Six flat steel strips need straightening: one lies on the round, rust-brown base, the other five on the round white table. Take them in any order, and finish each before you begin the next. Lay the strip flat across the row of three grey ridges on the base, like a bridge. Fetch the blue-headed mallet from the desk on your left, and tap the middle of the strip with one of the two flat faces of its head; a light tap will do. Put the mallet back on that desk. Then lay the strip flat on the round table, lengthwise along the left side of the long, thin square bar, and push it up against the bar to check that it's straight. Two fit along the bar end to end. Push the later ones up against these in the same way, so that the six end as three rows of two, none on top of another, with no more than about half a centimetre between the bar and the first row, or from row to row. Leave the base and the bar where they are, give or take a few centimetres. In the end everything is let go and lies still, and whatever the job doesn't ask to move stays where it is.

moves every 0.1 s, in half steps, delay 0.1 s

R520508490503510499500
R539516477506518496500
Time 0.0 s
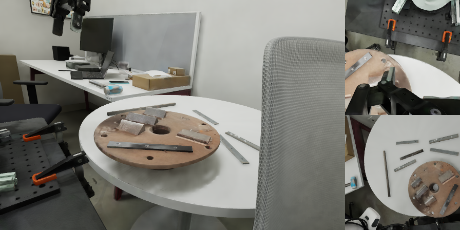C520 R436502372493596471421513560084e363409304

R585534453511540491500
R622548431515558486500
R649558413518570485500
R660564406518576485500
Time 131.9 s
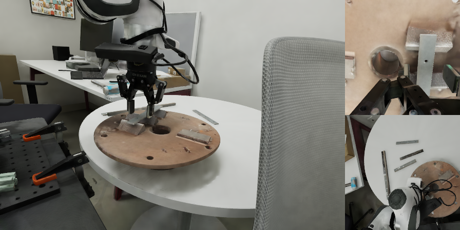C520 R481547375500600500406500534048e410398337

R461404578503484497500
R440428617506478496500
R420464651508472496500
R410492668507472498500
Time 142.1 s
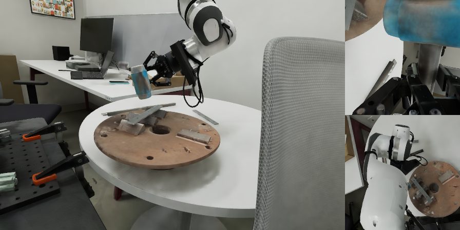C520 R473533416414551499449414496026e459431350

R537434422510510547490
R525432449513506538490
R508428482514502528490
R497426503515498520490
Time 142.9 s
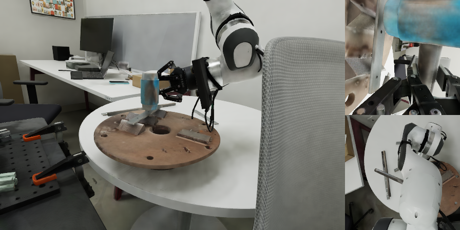C520 R482533400405532506468405502026e468442343

R485436506511496510490
R488452498508496507490
R492470493505498504490
R494486492
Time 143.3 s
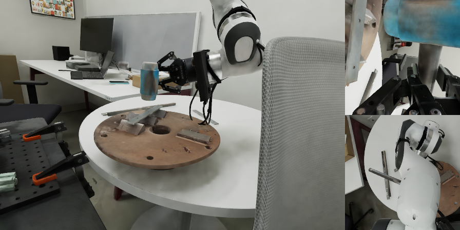C520 R480526403404527506473404497026e468441343

R496496492
R496502494
R493504496
R494504500
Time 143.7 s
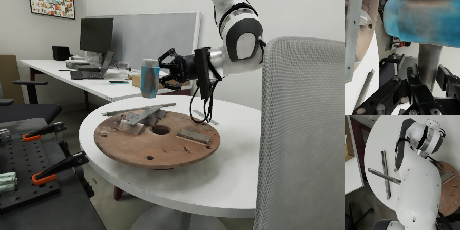C520 R481524401404526506473404496026e467440342

R495502503
R499502504
hold
hold
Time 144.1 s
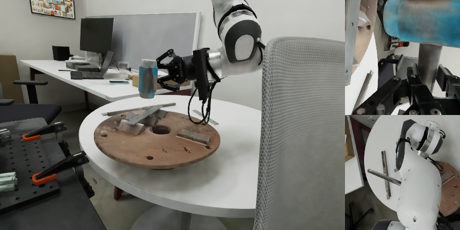C520 R479524401403525506474403496026e467440342

R502504501
R502504501
hold
hold
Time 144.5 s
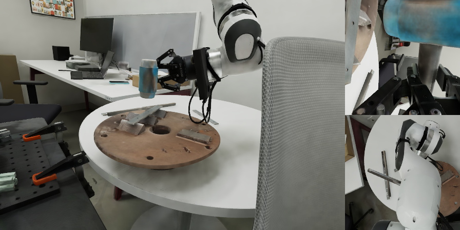C520 R480524402404526506474404496026e467440342

hold
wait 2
R500522500
R502544501
R500572500
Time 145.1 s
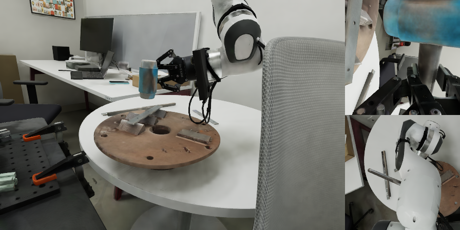C520 R480525402404527507473404496026e467440342

R501594498
R501610498
R501598498501494503490
R504520499501494503490
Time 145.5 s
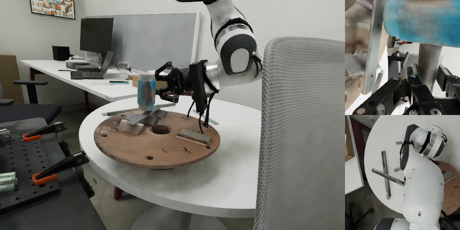C520 R479535402404527509473404497026e469444342

R508446501500492500490
R515422499499492496490
R511406499499494497490
R506426500
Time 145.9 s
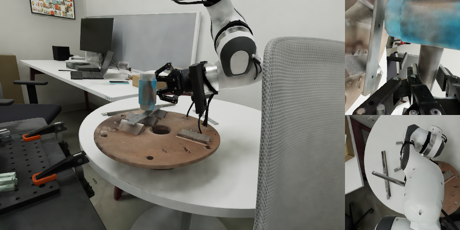C520 R479532402404526508473404496026e469444342

R502454501
R496480499
R494494498496498505490
R494500500498498506490
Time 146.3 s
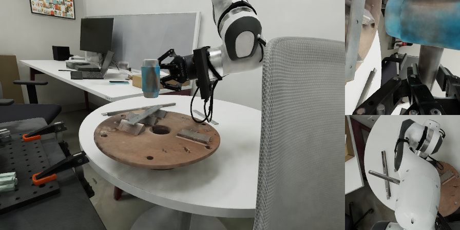C520 R480525402404528507471404496026e467439342

hold
R503500503
R505500504
R507500504
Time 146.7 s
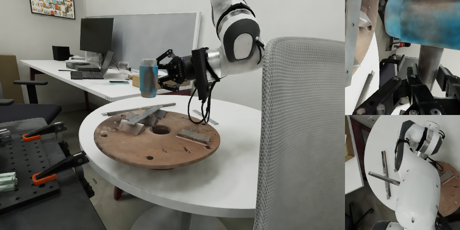C520 R479525401404527506473404496026e467439342

R508500503
R508500503
R506500500
R504500499
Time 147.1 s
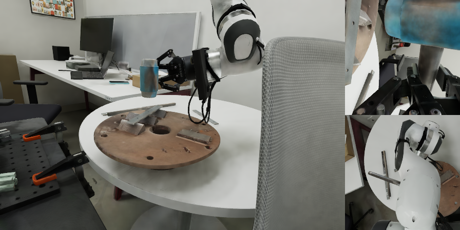C520 R479525402404526506473404496026e467440342

hold
hold
hold
hold
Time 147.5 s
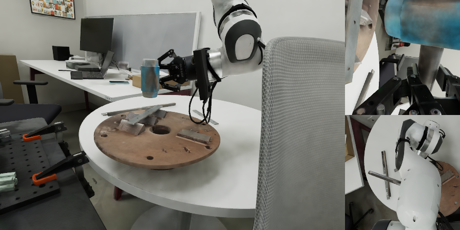C520 R480525402404526506473404496026e467440342

R487500519502498494490
R476500540503494486490
R452502587508490471490
R429506624510484457490
R406506650511478447490
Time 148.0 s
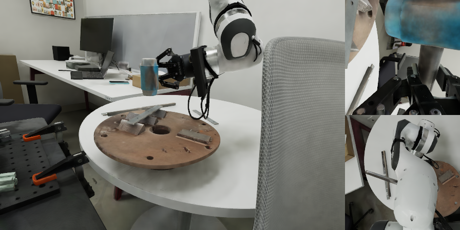C520 R478525409405531506469405492026e466439345

R390502659512476439490
R389504657513474435490
R394506648514476433490
R405514641516476434490
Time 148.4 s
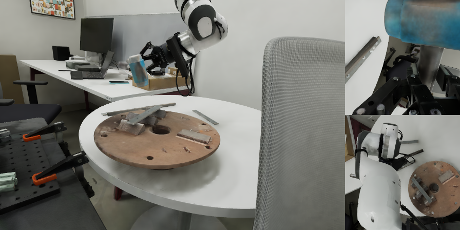C520 R465525434413549500451414482026e459432354

R414520638520478435490
R420524640521478435490
R424528646525478437490
R427528651527476437490
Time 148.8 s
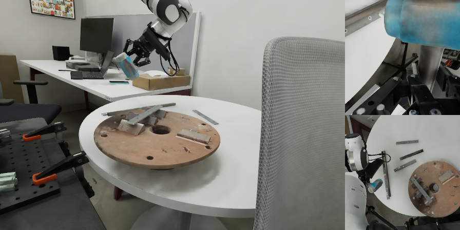C520 R447526462433574497431436467026e446425365

R427526657529476438490
R429526662533476439490
R432524671534476442490
R436528681537476445490
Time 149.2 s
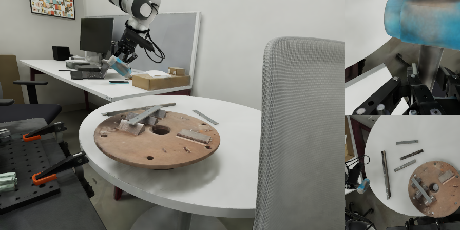C520 R432531484455590500421461452026e437425376

R439534689539474446490
R439540695543474447490
R436542700545474447490
R436550694544474451490
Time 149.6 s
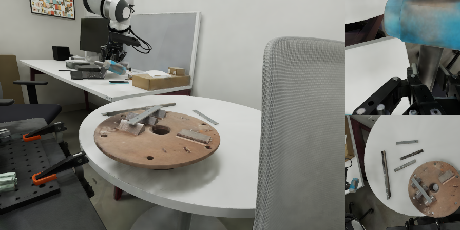C520 R419536508478597511421489440026e428431388

R438556686540474454490
R448576664536478461490
R457592648532480466490
R471598619527484475490
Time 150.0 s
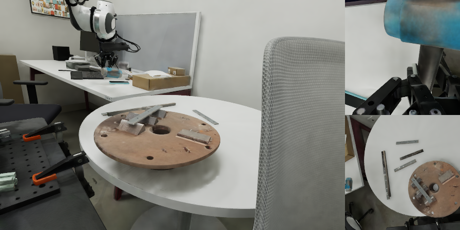C520 R408547528493597523426511433026e418445401

R482598597523486480490
R491578577520488484490
R495556566518488485490
R496530558517488487490
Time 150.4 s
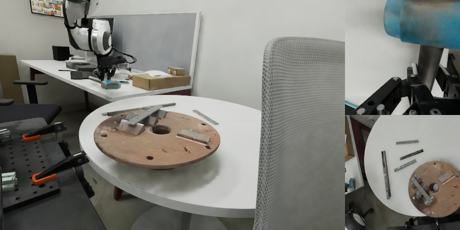C520 R405566536497597526428516432026e412461408

R492512554517488487490
R492500550517486487490
R491494546517486487490
R491494541515486486490
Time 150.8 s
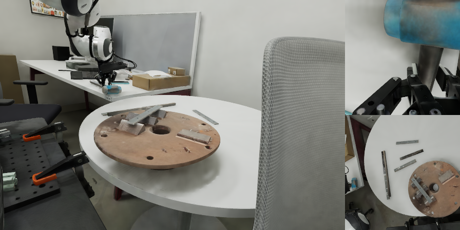C520 R405571538497596527427516433027e411468410

R490496537515486486490
R489496532513486485520
R490496530513484487520
R489494528513484487520
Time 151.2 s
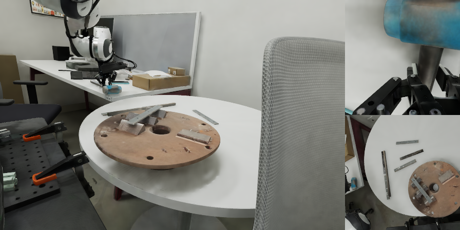C520 R405571540498596528427517434030e411470410

R490498524511484487512
R488506517509484486500
R487512513508486490500
R491512509506490494500
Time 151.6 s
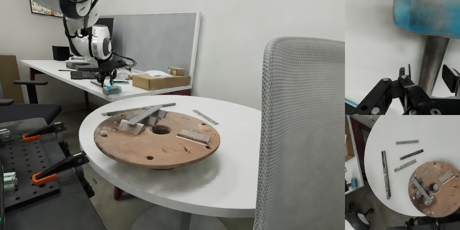C520 R404570542500595531430522432046e409470410

R500508506504494495500
R508502503
R508498501
R504496501
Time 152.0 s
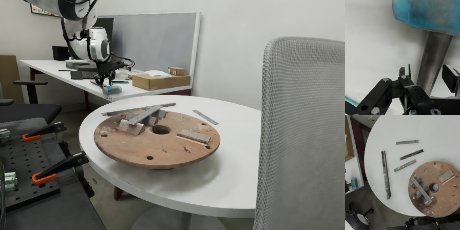C520 R404571543502594533433525430046e408472410

hold
R499476497
R497454497
R498404493
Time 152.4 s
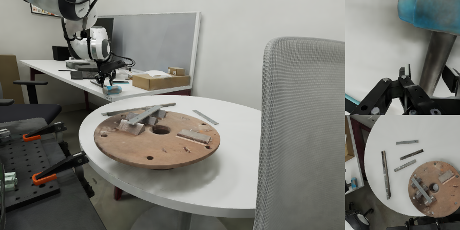C520 R404570544502594534433526430046e408471410

R497358489
R511338460495506503500
R521344425490510505500
R540388368484520509500
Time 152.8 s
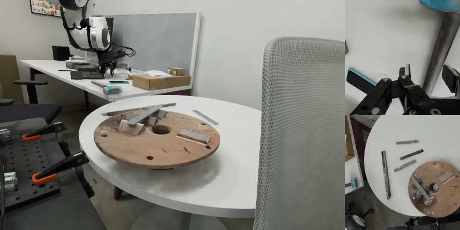C520 R405553547503593537433530432046e409462409

R554430324482530511500
R566466288479536512500
R571484268481540513500
R572488258484542511500
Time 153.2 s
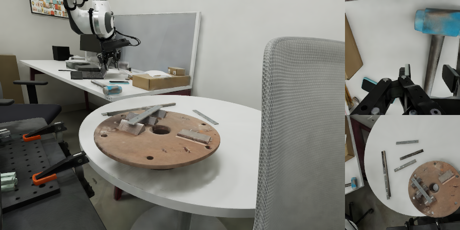C520 R415541533504594533425524438046e415442400

R571486254484544511500
R572482252484544509500
R571480254486544510500
R570478258487546508500
